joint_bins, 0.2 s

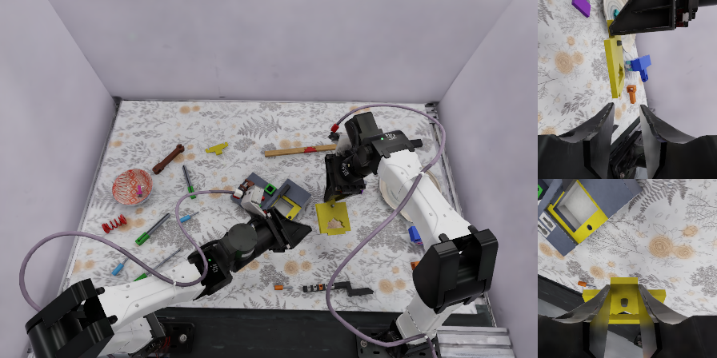R joints 17 107 95 -64 -18 8, 339 -140 155, 13 36 -92, 21 -92 -33, 26. L joints -55 82 37 30 -4 -65, 239 -59 185, 63 -73 -24, -20 -46 86, 26. Camera -5 10 909, 46 2 -89, 2 -100 0

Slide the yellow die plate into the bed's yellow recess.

128 128 130 127 125 134 0 128 128 128 128 128 128 72
